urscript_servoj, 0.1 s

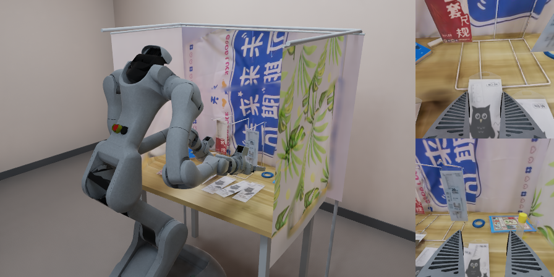R joints -100 -22 3 -135 19 -15 -9, 439 -238 153, 92 9 -38, 9 -100 0, 96. L joints 62 -3 22 -116 -25 61 41, 495 61 34, 64 1 -76, 1 -100 0, 68. Camera -992 -1146 915, 72 61 -34, 65 -76 0
servoj([-1.7493, -0.3811, 0.0451, -2.3511, 0.3391, -0.2605, -0.1505]) # right
rq_move(52) # right
servoj([1.0772, -0.0458, 0.3845, -2.0316, -0.4310, 1.0565, 0.7173]) # left
rq_move(111) # left

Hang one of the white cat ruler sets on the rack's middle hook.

rq_move(49) # right
servoj([1.1739, 0.0510, 0.4817, -2.1291, -0.3730, 0.8766, 0.7276]) # left
rq_move(123) # left
